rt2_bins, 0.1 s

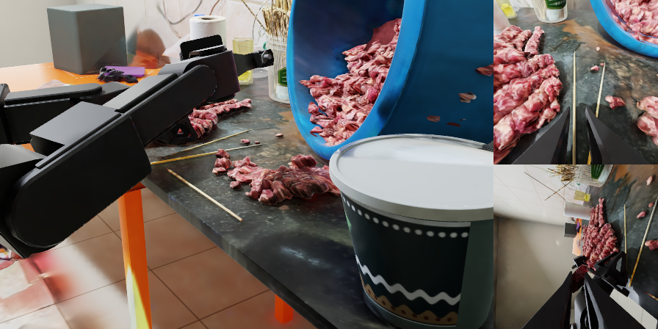R 522 55 187, 36 92 -16, 10 -21 -97, 17. L 546 149 36, 81 13 -57, 16 -99 0, 23. Camera 69 -748 389, 52 76 -38, 82 -57 0

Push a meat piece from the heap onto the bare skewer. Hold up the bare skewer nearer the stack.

0 128 128 128 128 128 128 249 128 129 127 128 128 128 196
